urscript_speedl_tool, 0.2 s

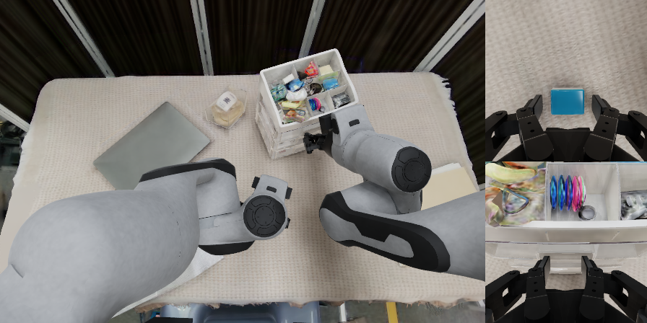R 197 685 321, -20 80 56, 94 0 34, 40. L 56 798 130, 6 98 17, 95 0 -33, 61. Camera 831, 0 94 34, 100 0 0

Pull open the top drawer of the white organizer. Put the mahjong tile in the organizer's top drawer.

speedl(in_tool([0.010, -0.002, 0.008, 0.00, 0.00, 0.00]), a=5) # right
rq_move(136) # right
speedl(in_tool([-0.001, 0.001, 0.020, 0.00, 0.00, 0.00]), a=5) # left
rq_move(72) # left
